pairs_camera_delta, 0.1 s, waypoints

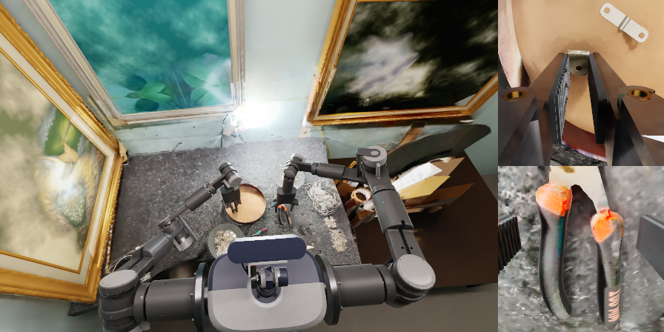R 181 234 1372, 1 62 78, 100 -7 4, 72. L -77 229 1366, 7 65 75, 95 -28 15, 13. Camera 1290, -1 -55 -84

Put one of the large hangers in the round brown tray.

R: position x=+0 y=+0 z=+0 rotation rx=-0.1 ry=+0.0 rz=-0.1 grip=-3 | L: position x=+0 y=+0 z=+0 rotation rx=+0.3 ry=-0.3 rz=+0.4 grip=+14
